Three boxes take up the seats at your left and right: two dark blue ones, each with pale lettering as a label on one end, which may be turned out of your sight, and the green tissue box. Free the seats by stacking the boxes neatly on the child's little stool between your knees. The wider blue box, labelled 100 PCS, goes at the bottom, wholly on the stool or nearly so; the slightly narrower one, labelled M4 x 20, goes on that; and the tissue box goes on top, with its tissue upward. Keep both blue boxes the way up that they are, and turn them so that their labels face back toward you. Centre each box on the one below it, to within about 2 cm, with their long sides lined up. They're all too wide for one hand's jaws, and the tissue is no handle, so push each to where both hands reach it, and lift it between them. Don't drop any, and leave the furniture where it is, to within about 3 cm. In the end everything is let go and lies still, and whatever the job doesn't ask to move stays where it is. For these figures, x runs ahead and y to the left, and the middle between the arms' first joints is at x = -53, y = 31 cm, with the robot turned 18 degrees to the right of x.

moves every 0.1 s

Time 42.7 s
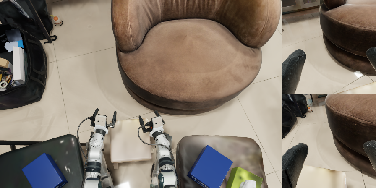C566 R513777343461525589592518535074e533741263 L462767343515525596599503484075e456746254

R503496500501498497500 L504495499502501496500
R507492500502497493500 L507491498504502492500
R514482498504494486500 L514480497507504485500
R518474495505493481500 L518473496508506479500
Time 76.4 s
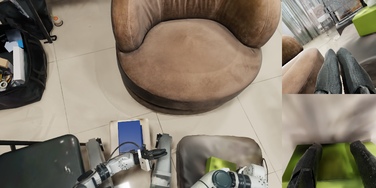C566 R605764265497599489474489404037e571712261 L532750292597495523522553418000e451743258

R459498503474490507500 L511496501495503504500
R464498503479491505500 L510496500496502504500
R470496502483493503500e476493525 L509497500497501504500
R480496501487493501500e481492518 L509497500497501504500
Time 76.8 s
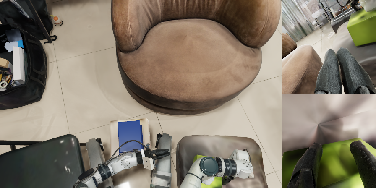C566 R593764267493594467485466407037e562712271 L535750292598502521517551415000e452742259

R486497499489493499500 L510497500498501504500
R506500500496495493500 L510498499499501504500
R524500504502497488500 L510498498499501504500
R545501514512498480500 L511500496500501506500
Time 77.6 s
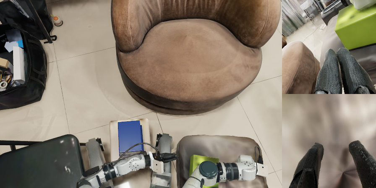C566 R618766273533594495485500401032e566718265 L543753287597517517505554416000e456741261

R546494535534478480490 L512507489510502509500
R531494528533476484486 L509507489511503508500
R518494524532474487490 L509507488511503507500
R502494518530473491487e504521469 L507507488512504506500
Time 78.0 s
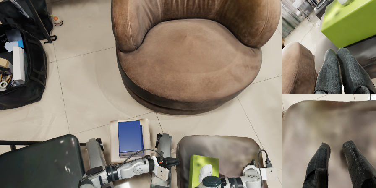C566 R629767279544581539515536408014e570725252 L546757283596525516496563422000e458741262

R492493512529472492492e501521466 L506507488512505505500
R475494502529471496488 L505508488513507504500
R462497494528469499493 L505508487514508503500
R448491491529469503500 L506509487514509503500
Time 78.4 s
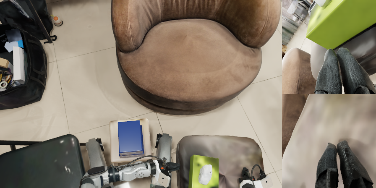C566 R619768276525563573544560433000e569733236 L547761278595529511486573433000e459741263

R439488488528469506500 L507509486514510503500
R441484488525473506500 L510507488512509502500
R446484489522476507500 L513505490511508502500
R459486493517483506500 L514501494508506501500
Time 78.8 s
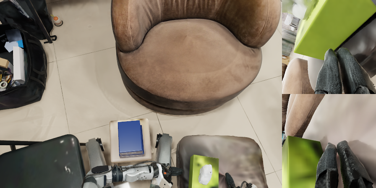C566 R599766271493542590553578467000e564738222 L550764273595531505476580445000e462740264

R470488494513488504500 L512501497507504501500
R485492497508494502500 L508499500504502500500
R496494497504499500500 L504498501
R503496497 L502496502
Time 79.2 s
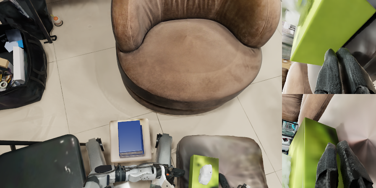C566 R592764271482535592553582479000e562739219 L552765272594533503474582449000e465739265

R505497496 L502496502
R505498496 L502496502
R505498496 L502496502
R504498497 L501496502
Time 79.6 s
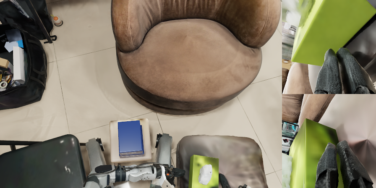C566 R592764270483534592553582479000e562739219 L553764272595532503474582449000e465739265

R503499498 L501497502
R502499499 L501498501
hold
hold
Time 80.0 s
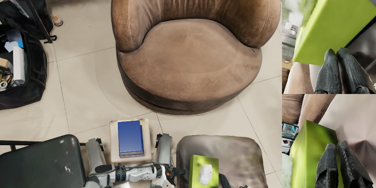C566 R593763270485534593553582479000e561739218 L553764273595532504474582449000e466739265

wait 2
R498500499502497497500 L504500501505503504500
R496499499505494493500 L508500501511507508500
R487499501505491496500 L515500499511506509500
R480499503504490501500 L518503499507502509500
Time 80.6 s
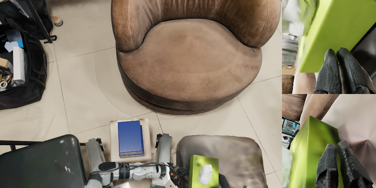C566 R591763269480531593557581485000e561739217 L557762272593537501466585460000e469736267

R479499504504491505500e499497492 L516501495503500504500
R481499505504493506500e499497492 L511500496501500501500
R485490505505494507500 L506491495500501498500
R488481505505494507500 L506480493499503495500
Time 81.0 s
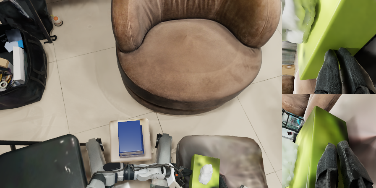C566 R588762270475529592556582490000e562737215 L560762273592540503464585462000e473735267

R489475505505492506500 L505473492499504493500
R491474504504492505500 L505470492499504492500
R491482503503494504500e507491495 L505476491499504493500
R491491503503496504500e503494495 L506483490499503495500
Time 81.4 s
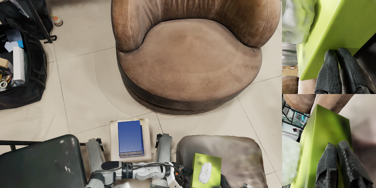C566 R588756270470527591555583494000e564734214 L560757273593537502467587463000e472735268

R492496503503497504500 L505488491499502496500
R492496504503498504500 L505489492499502496500
R492496503503498504500 L506489491499503496500
R493497502503498504500 L506490491499503496500
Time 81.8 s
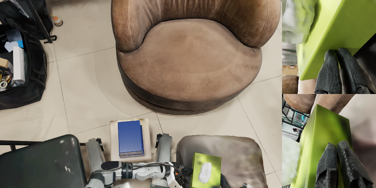C566 R588755270470527591556583494000e565733213 L560757273593537502467586462000e472735268

R492497502503497504500 L506490491499503496500
R492497502503497504500 L506489491499503496500
R492497502502497504500 L506490491499503496500
R493497502502498504500 L506490491499503496500
R485491508503494507500 L497484497499502496500
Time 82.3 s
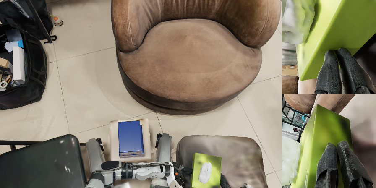C566 R588755270469527591555583494000e565733213 L560757273593537502467586462000e472735268

R478485515503490510500 L488479504499500496500
R463487526503483513500 L474480514499497497500
R453491534503480515500 L466485521499494499500
R444497537503479516500 L458491525499492501500
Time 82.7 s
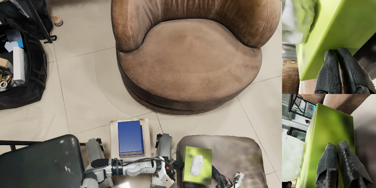C566 R576752279451520585544590505000e566734219 L548754281592538508468586461000e461734270

R442501537502479515500e502508527 L456494525499491501500
R440503536501479514500e499508528 L455494524500490501500
R439503535500479514500 L454496526500489502500
R437502534500481513500 L453495526500489503500
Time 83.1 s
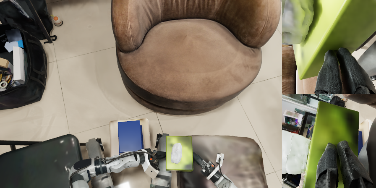C566 R557753292431511572530594515000e566737230 L530755291587544522468584456000e446732268

R437501532499481512500 L454494523500490502500
R436499530499482511500 L454491522500490502500
R436499528498482510500 L454489521500490502500
R434499526497483508500 L452488521500489503500
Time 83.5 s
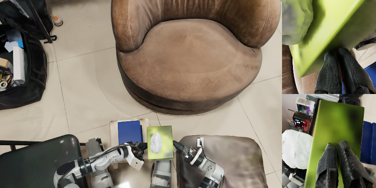C566 R537753304418502558515597519000e560741243 L510755301578551535469581451000e434727263

R434499525497483507500 L453487519500489502500
R433497522498484507500e478500535 L452487519500489502500
R431497520498485506500e476497534 L451488518500489502500
R433498517499487506500 L456490516500490502500
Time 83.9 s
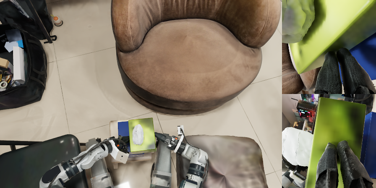C566 R520753312412499547508598518000e554741254 L492754307569557545471578445000e425720258

R435498515499488506500 L457495516500489503500
R450506508500492502500 L473502511500492501500
R463513503500495498500 L485509507501495500500
R476518500501498496500 L498513504501498499500
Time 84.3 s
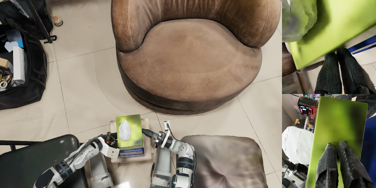C566 R506756316410497543505598518000e547741260 L478757311558562552474575440000e422717254

R482519498501498495500 L504516502
R485518497501498495500 L507516499501501499500
R486514496502498495500 L508515497
R485506496502497498500 L508507497501502499500
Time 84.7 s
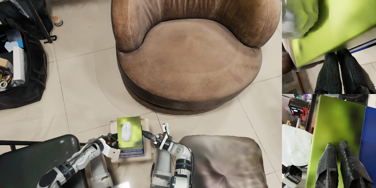C566 R506764317412504547514598517000e545742258 L478764312556562554474576440000e423721254

R484499496501495500500 L506503497
R483497496500494500500 L506501496500503499500
R484497496500494501500 L506500496500503498500
R484497496500495501500 L506500496499503498500
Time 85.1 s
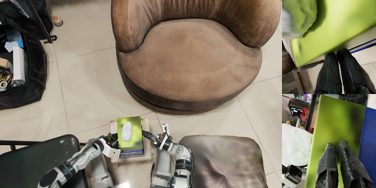C566 R506765317412504547514597518000e545742258 L478764312556562555474576441000e424721254

R484497496500495500500 L506500496499502498500
R484496496500494500500 L506500496
R484497496500494501500 L506500496
R484497496500494501500 L506499496
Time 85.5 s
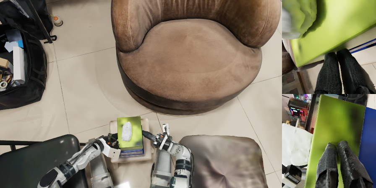C566 R506765317412504547514597518000e545742258 L478764313556562555474576441000e424721254

R484497496500495501500 L506499496500503498500
R483496496500494500500 L506499496500503498500
R484496496500494500500 L506499496499503498500
R484497496499494501500 L506499495499502498500
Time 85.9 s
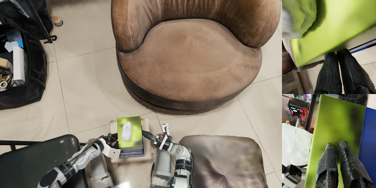C566 R506765317412504547514597519000e545742258 L478764313556562555474576441000e424721254

R484497496499495501500 L506499495
R490497498500496500500 L502501497499501500500
R497497500501498498500 L498502499498500502500
R506498502502500498500 L489504498499498503500
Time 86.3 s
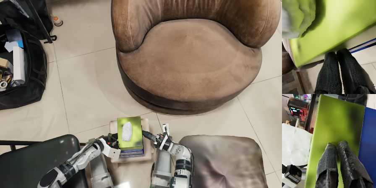C566 R506765316412505547515597518000e546742258 L478765312556563554473576440000e423721254

R513498504503502498500 L480504498500497504500
R519492503504501498500 L472497496501497504500
R522485502505499498500 L468489497501498504500
R528476498505497498540 L462480492500498505540
